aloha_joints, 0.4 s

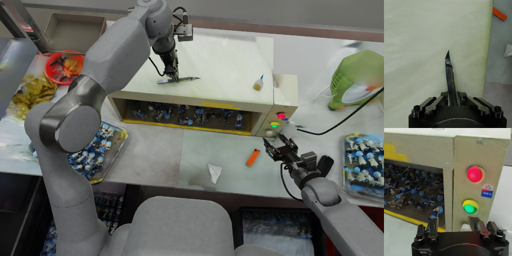R joints -35 -25 -23 128 92 1 -2, 453 -317 152, 78 34 -52, 40 -92 0, 54. L joints 105 85 -62 -57 -80 28 79, 582 42 291, 2 -17 -98, -99 -11 0, 16. Camera 51 -46 1124, 39 2 -92, 9 -100 1
[1.827, 1.483, -1.090, -0.991, -1.388, 0.486, 1.371, 0.18, -0.607, -0.430, -0.396, 2.228, 1.602, 0.013, -0.042, 0.62]

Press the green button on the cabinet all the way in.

[1.827, 1.483, -1.090, -0.991, -1.388, 0.486, 1.371, 0.00, -0.615, -0.407, -0.387, 2.215, 1.591, 0.005, -0.030, 0.62]
